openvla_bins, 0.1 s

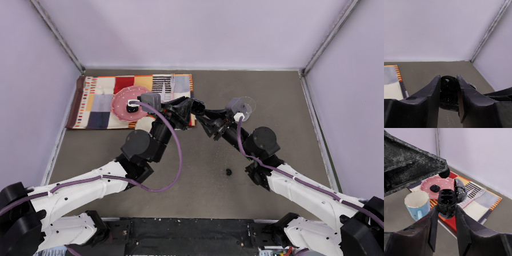R 31 -42 617, -74 -65 18, 66 -67 34, 25. L -19 -82 588, 39 -90 21, 81 22 -55, 25. Camera 801, 0 -45 -89

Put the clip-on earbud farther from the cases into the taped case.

128 128 128 128 128 128 29 129 129 129 128 128 128 28
